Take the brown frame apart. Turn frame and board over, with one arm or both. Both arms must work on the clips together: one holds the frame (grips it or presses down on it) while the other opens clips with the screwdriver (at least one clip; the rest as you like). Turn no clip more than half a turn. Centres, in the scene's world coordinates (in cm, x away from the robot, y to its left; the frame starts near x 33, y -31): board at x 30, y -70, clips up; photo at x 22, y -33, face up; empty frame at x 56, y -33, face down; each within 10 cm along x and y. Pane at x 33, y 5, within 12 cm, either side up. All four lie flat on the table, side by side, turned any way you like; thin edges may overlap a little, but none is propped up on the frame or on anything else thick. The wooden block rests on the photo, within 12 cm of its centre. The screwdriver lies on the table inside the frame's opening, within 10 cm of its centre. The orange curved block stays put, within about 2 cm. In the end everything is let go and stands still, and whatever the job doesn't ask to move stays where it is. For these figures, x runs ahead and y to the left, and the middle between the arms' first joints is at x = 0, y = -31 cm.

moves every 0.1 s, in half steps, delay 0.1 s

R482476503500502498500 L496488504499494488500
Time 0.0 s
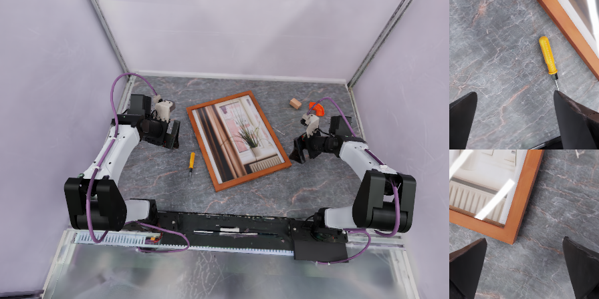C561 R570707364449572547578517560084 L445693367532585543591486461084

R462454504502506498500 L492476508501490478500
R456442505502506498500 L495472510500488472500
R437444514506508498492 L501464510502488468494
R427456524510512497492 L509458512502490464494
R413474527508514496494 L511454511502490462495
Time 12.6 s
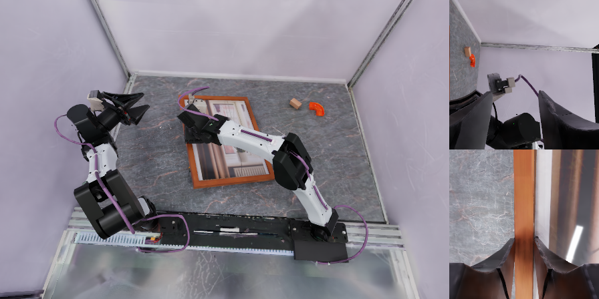C561 R463697376463573557593532519020 L431651384554503584497400505050

R456362507508524536490 L498488498506498504500
R450356503508526540490 L498494500
R452362501508528540490
R464386504510526533490
R472382504510528535490
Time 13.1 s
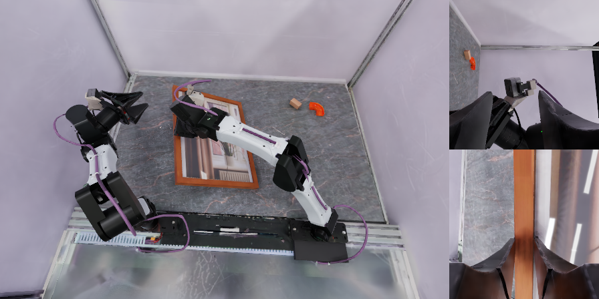C561 R453681374455567559586550508020 L431649384554501584499400502050

R478374501510532541490
R488356499511536549490
R496340494512538559490
R500346498511532555490
R504350506513526549490
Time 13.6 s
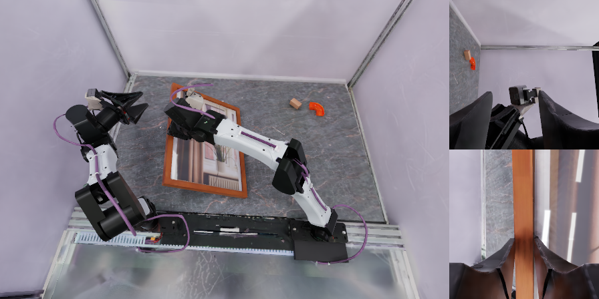C561 R451677371455564563582558499021 L431649384554501584499400502050

R520340507515524555490
R521358509517520545490
R538344504517522555490
R529352510517520549490
R525366513519518543490
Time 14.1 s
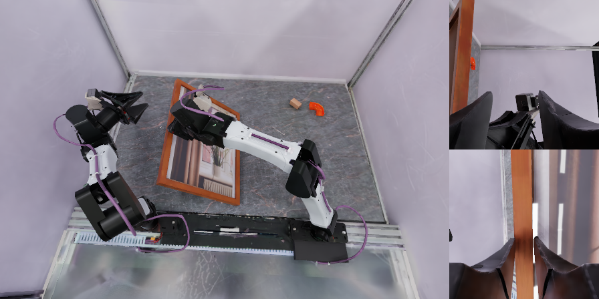C561 R454668368451556566571570493021 L431649384554501584498400502050

R537360516517516547490 L528498492498502500500
R557356517517514551490 L557494483498506500500
R553360517517514547490 L553494481
R557358519515514547490 L563494476500506500500
R563362522517514549490 L563500476498504500500
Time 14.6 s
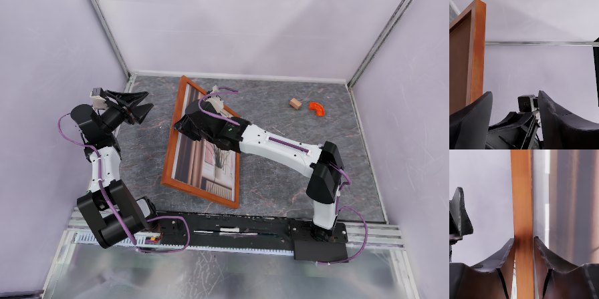C561 R460662367446550568563578492021 L437647382556500583499400501050

R579364517517512553490 L579506475494506498500
R569372516517512547490 L563504478494506498500
R565378516517512545490 L555502481
R569384518517512547490 L555506483494500498500
R585384515517512553490 L573508480494504498500
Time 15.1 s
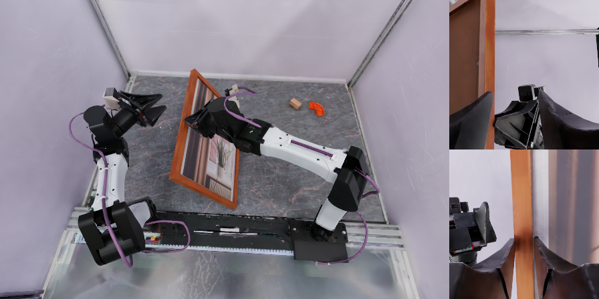C561 R470655366441541569550586492021 L449645377559500581499400500050

R595382514515512553490 L583504473496506498500
R597394514515512553490 L579502475496504498500
R597404514513512553490 L577502477494502498500
R597412514513512553490 L573502480494500500500
R599424514513512553490 L573502480494500500500
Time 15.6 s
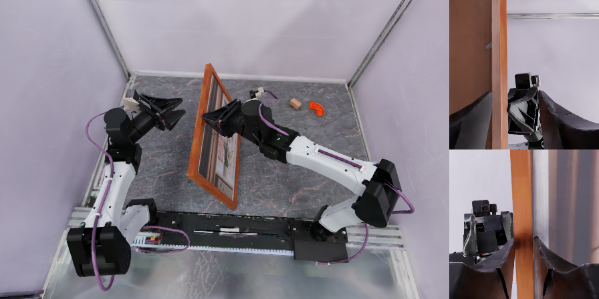C561 R485649365434526570531595493021 L466643371566499575499400500050

R597436514511512551490 L569498482496498500500
R593444512511512549490 L565494484498498500500
R569450514510510539490 L544492491
R543454515508510528490 L534488494500494500500
R525456517507510520490 L528484496502494500500
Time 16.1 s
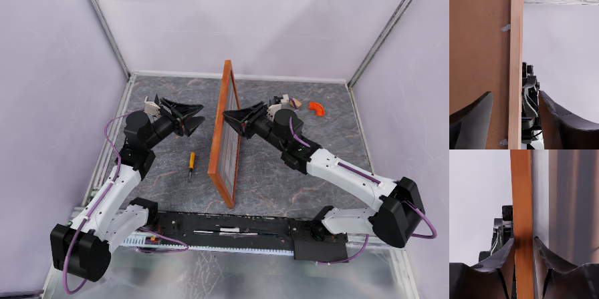C561 R500645365431510572510599495021 L480645367569503572500400504050

R519458517507510516490 L532480492
R519458517507510516490 L530476492504500500500
R519458517507510516490 L524476497
R519458517507510516490 L520478499
R517460515507510514490 L522482497
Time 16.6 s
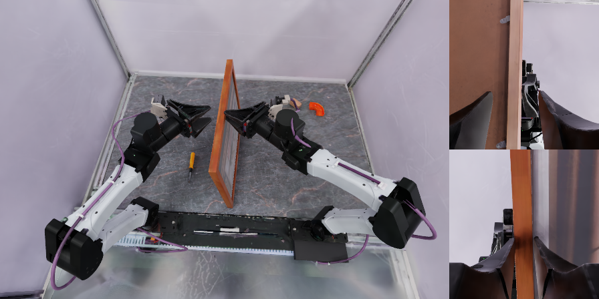C561 R501645366432509573507600495021 L486644365569503572501400504050

R513462509507508512490 L520482497504502500500
R508466504506506508490 L520482495
R506468502508504508490 L518480497
R504470500508502506490 L514480495
R504472500508502504490 L510478497
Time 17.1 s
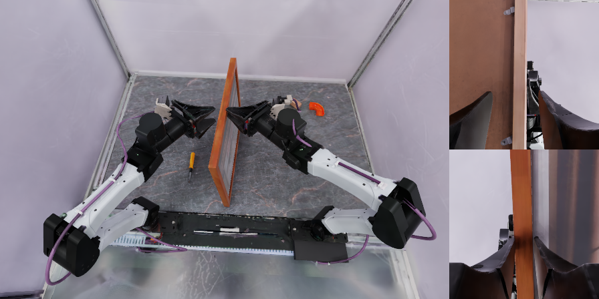C561 R502644367434507574504600493021 L489644364569504572501400505050

R504472498508502504490 L506480500
R502474498508500504490 L506480498
R502474496508500504490 L506480498
R500474494508498504490 L506478496
R500474494508498504490 L506480498
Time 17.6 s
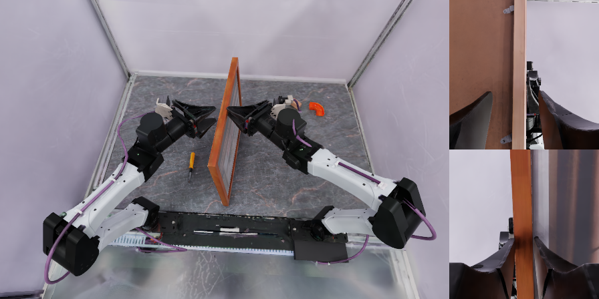C561 R502644368435507576503600493021 L489644364569504572501400504050

R500476494508498504490 L504488498
R498478496506498504490
R498482496506498502490
R498486498
R498488500
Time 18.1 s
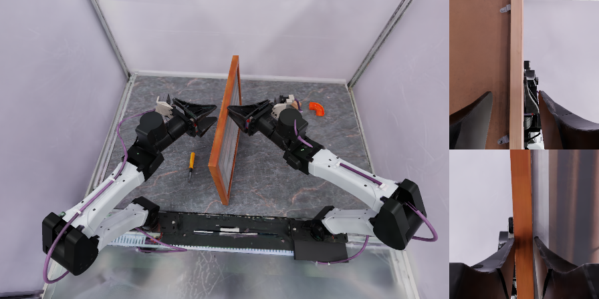C561 R503642368435506576503600495021 L490642364569502572500400503050

R498488500
R498488500
R498490500
R500490500
R500490500
R500492500
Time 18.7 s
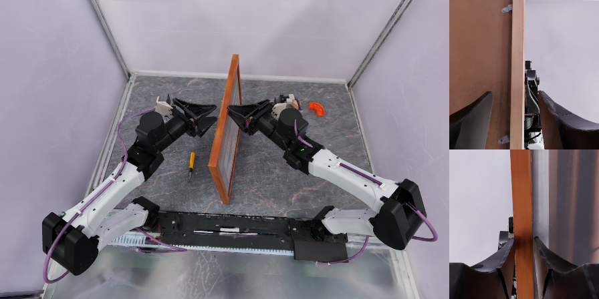C561 R503642368435505576503600496021 L490641364569502572501400502050

R500494500
hold
hold
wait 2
L512502499
L522502499
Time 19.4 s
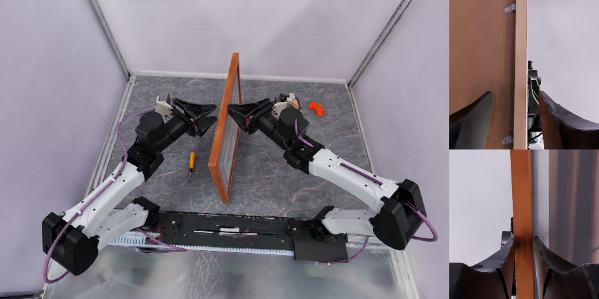C561 R503641368435504576502600497021 L490641364569502572500400502050

L528502498
L518500503
L510492505
L508488508
L512488505
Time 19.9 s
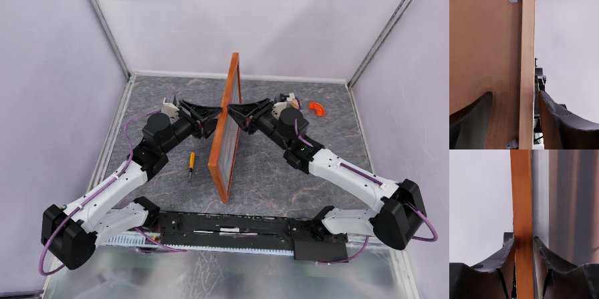C561 R503641368435504576502600497021 L495643363570503571502400503050

L516488503
L516484503
L514482501
R498504500 L510484499
R496504498 L508484498
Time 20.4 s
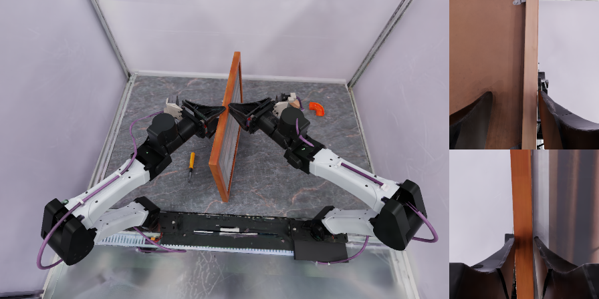C561 R504640368436504576502600497021 L497644364568504573502400503050

R494506496 L508484496
R494506498 L508484496
R494506496 L506484496502504496460
R494504496 L506484494502504496460
R494504496 L508490492500506496461
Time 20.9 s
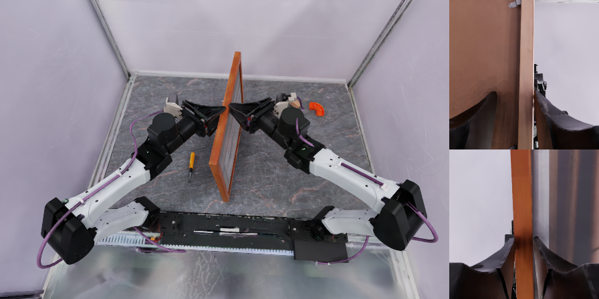C561 R504641369436504577503600497021 L496642365567502575501400501028

R492498494 L511510489494508500485
R492500494 L509510489494508500485
R492498494 L509510489496508500486
R492498494 L509510489496508500490
R492498494 L509510489496508500490
R492498494 L509510489496508500490
R492500494 L509510489496508500490
R492500494 L509510489496508500490
R492498494 L509510489496508500490
R492500494 L509510489496508500490
R492500494 L509510489496508500490
R492500494500496502523 L509508489496508500490
R492498494500496502523 L509504489496508500490
R538496492500496502521 L509498489496508500490
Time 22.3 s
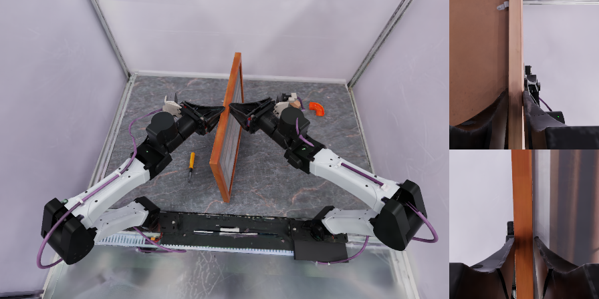C561 R504640369437503577502600498041 L496641365566502575501400501016

R583502489 L507486490498508500490
R627500484 L546476491501508514490
R657506487 L574476504500502528490
R670518500492510496500 L593498516501490544490
R657566505479506487500 L592508527505480550490
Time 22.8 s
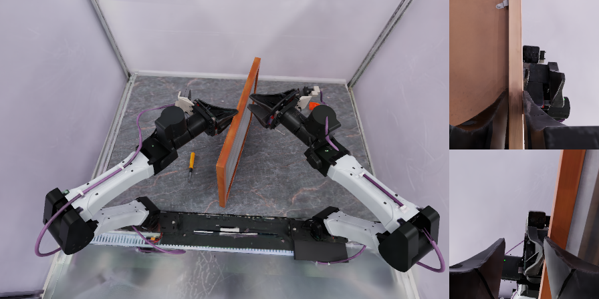C561 R522624364434487574493599512043 L509639360576508564508400503015

R629638516456496475500 L582502533515474545490
R622676533442492469500 L578516537515470545490
R609696544441488459500 L574534540515470547490
R595698540449484453500 L571546540513470547490
R577692542459480448500 L565558542513470549490
